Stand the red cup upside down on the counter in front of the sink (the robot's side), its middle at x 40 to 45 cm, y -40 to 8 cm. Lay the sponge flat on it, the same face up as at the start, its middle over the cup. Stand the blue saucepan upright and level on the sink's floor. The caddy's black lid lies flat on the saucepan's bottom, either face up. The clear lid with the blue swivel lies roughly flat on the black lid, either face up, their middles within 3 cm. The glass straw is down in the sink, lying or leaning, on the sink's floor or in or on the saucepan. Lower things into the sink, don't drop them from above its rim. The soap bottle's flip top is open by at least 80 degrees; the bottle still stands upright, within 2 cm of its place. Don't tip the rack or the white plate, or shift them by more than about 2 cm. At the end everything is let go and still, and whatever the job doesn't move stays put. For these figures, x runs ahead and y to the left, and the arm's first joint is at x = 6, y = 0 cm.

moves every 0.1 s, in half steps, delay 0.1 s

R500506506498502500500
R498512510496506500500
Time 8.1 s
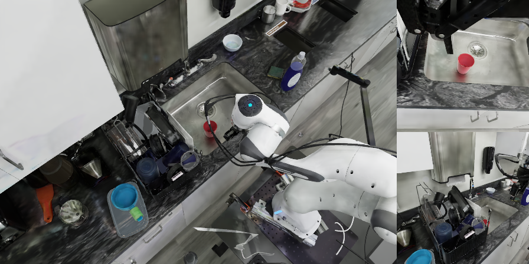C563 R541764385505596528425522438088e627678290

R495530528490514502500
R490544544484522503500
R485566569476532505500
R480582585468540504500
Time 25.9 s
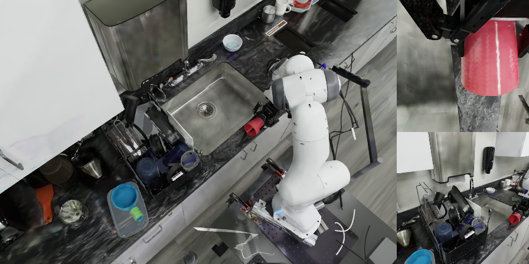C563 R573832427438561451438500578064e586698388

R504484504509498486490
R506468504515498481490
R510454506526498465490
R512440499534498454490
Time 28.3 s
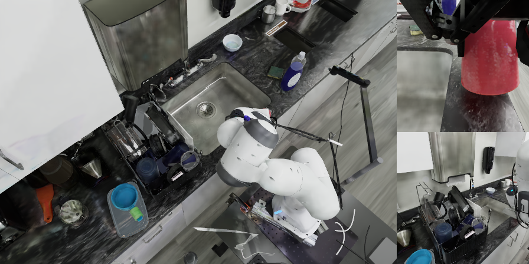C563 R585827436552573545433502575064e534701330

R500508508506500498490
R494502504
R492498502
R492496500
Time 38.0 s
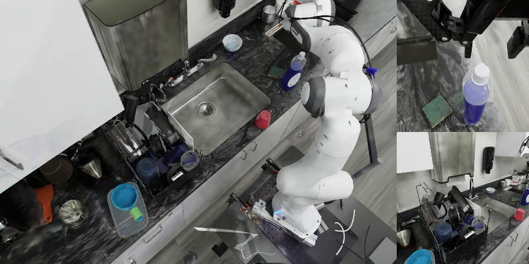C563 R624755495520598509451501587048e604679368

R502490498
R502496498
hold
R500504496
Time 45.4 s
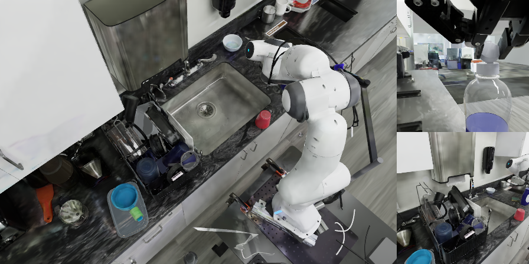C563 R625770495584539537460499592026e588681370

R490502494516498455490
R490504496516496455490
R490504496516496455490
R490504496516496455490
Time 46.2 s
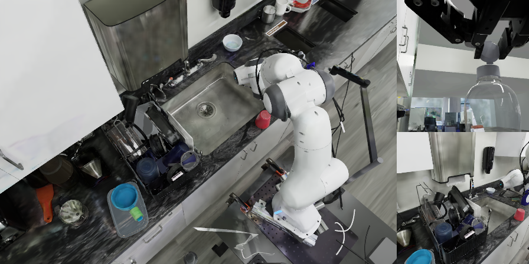C563 R624769492592493540460498592026e576692379

R488508505512498459490
R488508507508496466490
R488508509503496478490
R490508509499496488490
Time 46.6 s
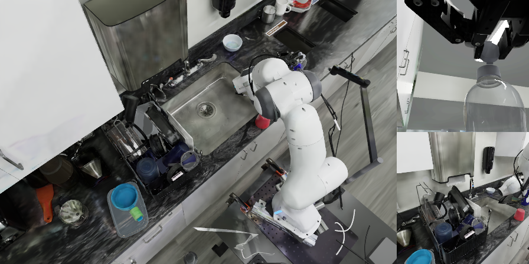C563 R623769492589474538460498592026e572699383

R492508510496496494490
R492508508
R492508508
R492508508
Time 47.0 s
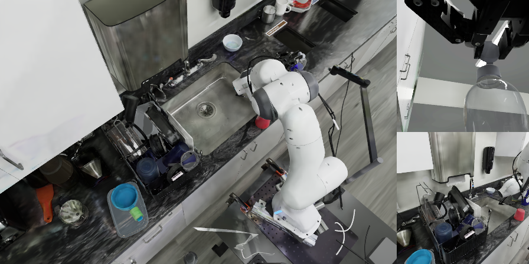C563 R623769492588472539460499591026e570701384

R494508506
R496508506
R500508504
R500508504
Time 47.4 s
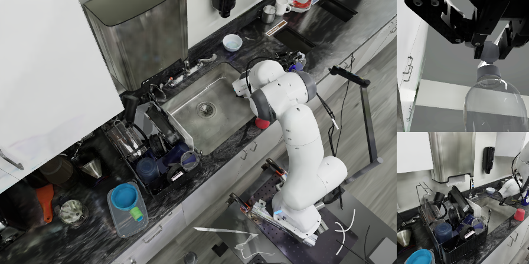C563 R622769493587471539459500591026e569702384

R500508504
R498508502
R498508502
R498508500
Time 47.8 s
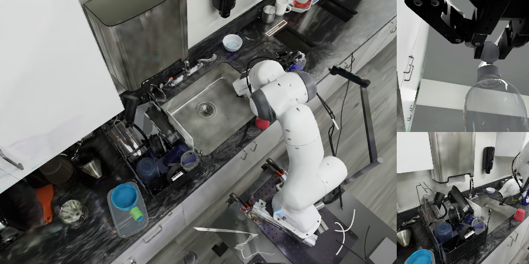C563 R622769493587471540458500591026e569702384

R498508500
R498506500498500502523
R498506500500500502523
R498506500500500502523
R500498498502502502515
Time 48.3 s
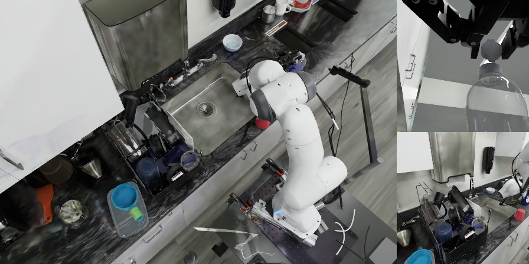C563 R622771493587473541458502591043e569702384

R492484494504502502506
R483476489
R465462478
R450448467
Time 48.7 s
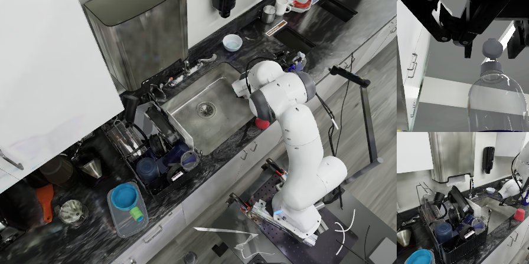C563 R620771494587473542457502590049e569701383

R446446457493500518500
R451450447484498533500
R457456438471494553500
R463460432465492568500
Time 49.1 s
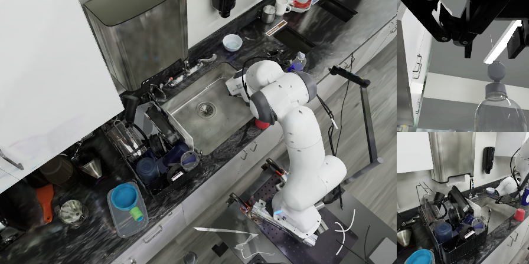C563 R611767491588484545455502589049e570694376

R467464428458490576500
R472468427458488580500
R477486441458486580500
R482502455458486578500
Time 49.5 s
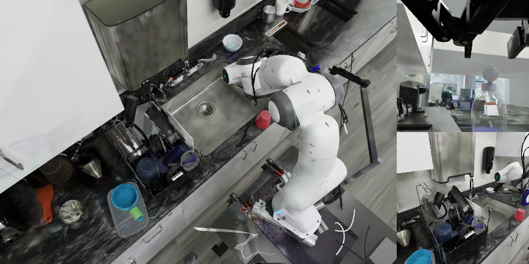C563 R603765486583527549449503586049e581679363

R489520475467494568500
R492534492473504559500
R493554514479518551510
R490572536484530549510
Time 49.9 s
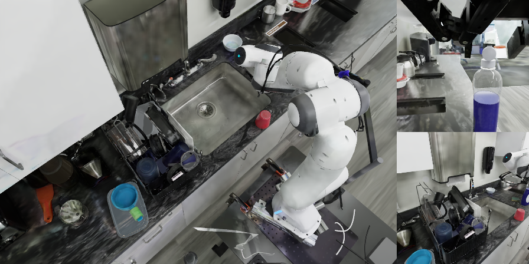C563 R602768484567560543447499585051e589674357

R493592568484540547515
R495610594484544547508
R498622612486544545513
R500630622486544543507
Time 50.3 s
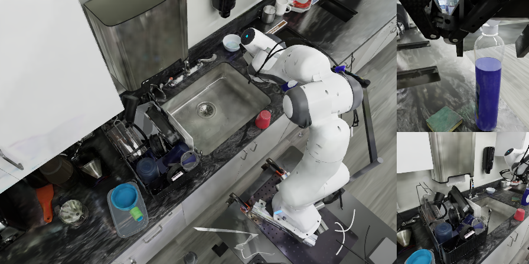C563 R600780491556578526464495593068e588681368

R502626620486542541511
R500618612486540539505
R499604598484536535509
R498594586484534531500
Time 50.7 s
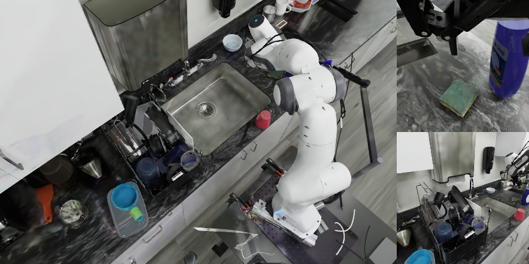C563 R601798507543590513482494598079e588697386

R494580574487530529508
R493572566487528527500
R493558552489524523500
R494548542489520519500
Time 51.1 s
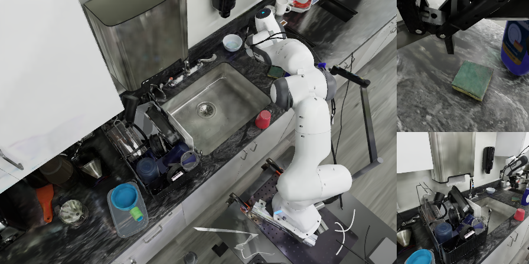C563 R601808517532595505495496600087e591713397

R493536528491516516500
R493526518491512512500
R494516506492510510500
R494510498492508508500
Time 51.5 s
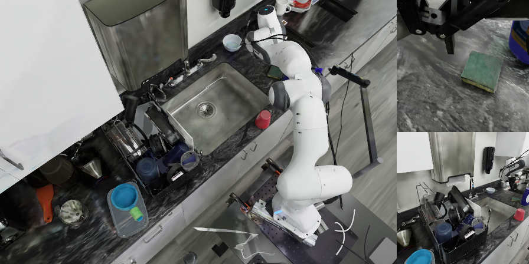C563 R601812521529596503499497600087e592723401

R494506494494506508500
R495506490494506506500
R495506486492506506500
R497506488494506506500
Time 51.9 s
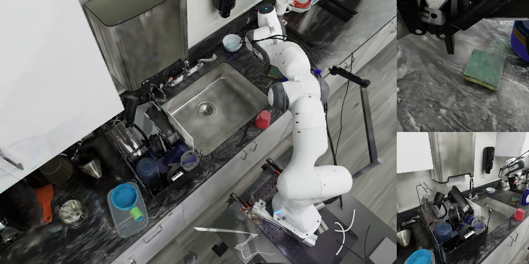C563 R600812522527596502500498600087e593727402

R498506492496504504500
R500504496
R500502496
hold
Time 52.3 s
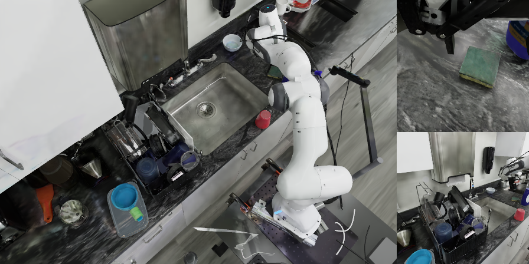C563 R600813521525597499502500600087e593728403

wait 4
R512508499500502498500
R526516499500504496500
R550546500500508494500
R570574501500512490500
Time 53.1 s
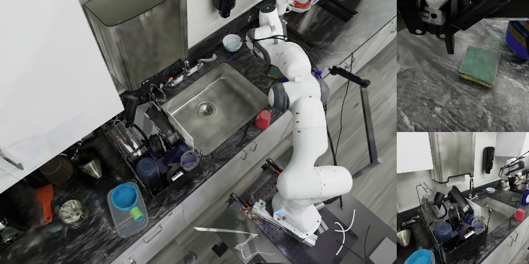C563 R602814520525597499503501600087e594730403

R562602505500512492500
R543618512502508492500
R521614519506504494500
R507602522508502494500
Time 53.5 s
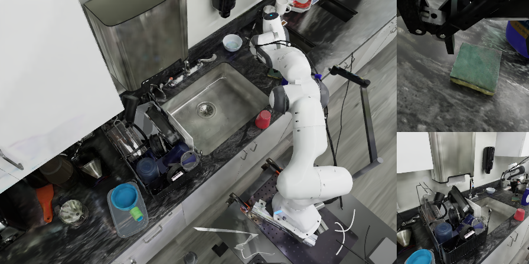C563 R609829518527596494507505600087e596737405

R503576524510502496500
R505554524510502496500
R507526524508502496500
R507510522508502496500
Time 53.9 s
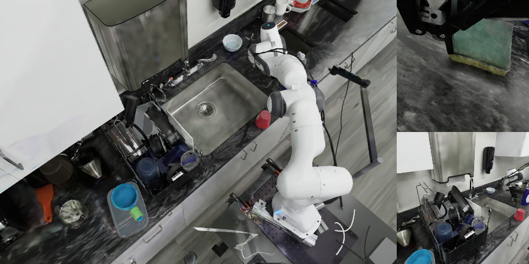C563 R609839519527596495507504600087e596745405

R507504518508502496460e500520500
R507504512506502496460
R507504510504502496460
R507502510504502496460
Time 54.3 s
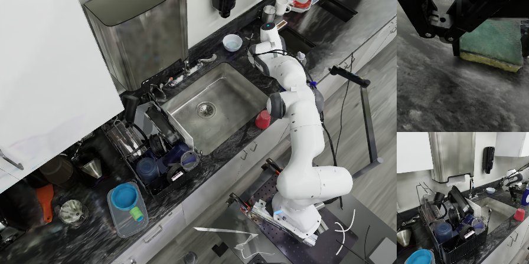C563 R609839520527596496507502600065e596748405

R508504508504502496460
R508504506502500496460
R506504504502500496460
R504502504
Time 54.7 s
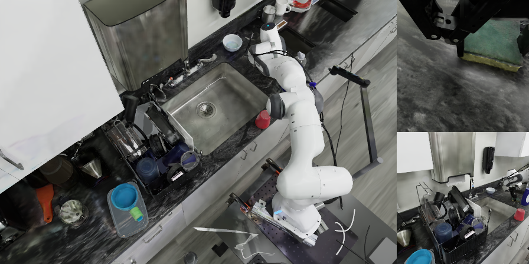C563 R609840521528596497508501600065e596749405

R502494502
R500486500
R492466494
R487446487
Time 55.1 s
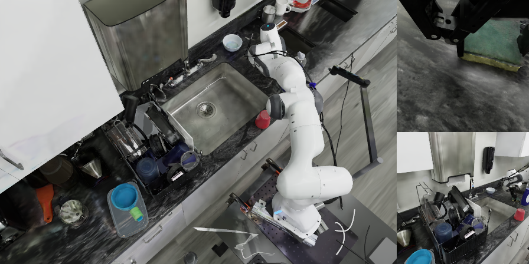C563 R610839521529596498508500600065e596748405

R472416469498498500490
R456392450496496500490
R438366425494488500490
R423350404494482500490
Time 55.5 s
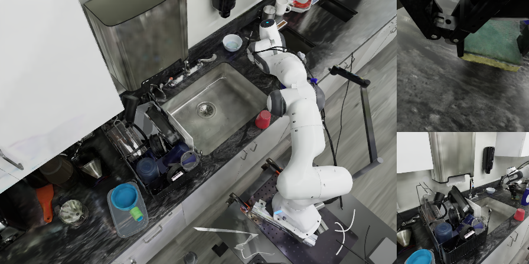C563 R606829522529596501506497600065e594736404

R410340383492474500490
R405336365492470500490
R408352345490466502490
R416368332490464502490
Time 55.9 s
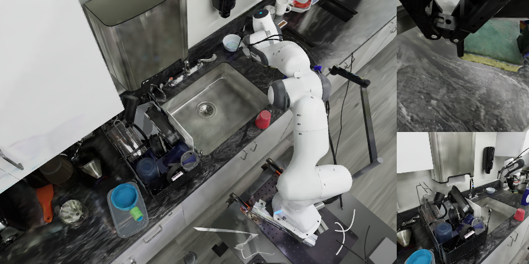C563 R592806514530595505494497600065e590712396

R433402316492462502490
R446430305494462502490
R462468292494462502490
R475492280494464500490
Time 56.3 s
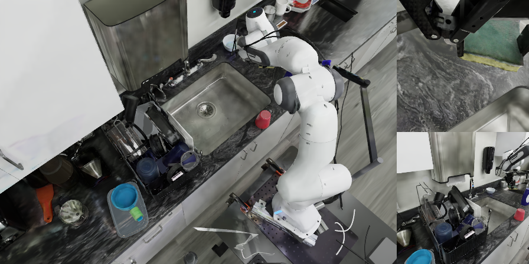C563 R582794496529595508479498598065e589691381

R487516273496464500490
R493530267496464500490
R500538264498464502490
R502538262498464502490
